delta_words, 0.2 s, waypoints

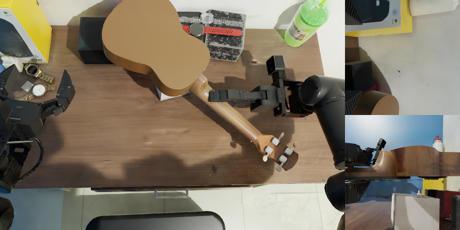R 150 752 288, -99 -13 -6, -13 99 5, 26. L -258 642 318, 8 27 96, 100 1 -8, 108. Camera 867, 5 95 30, 100 -6 0

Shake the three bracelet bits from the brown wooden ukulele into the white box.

R right 3 up 9 away 3 tipaway 7 ccw 1 tipright 4 close 26 L right 0 tipaway 0
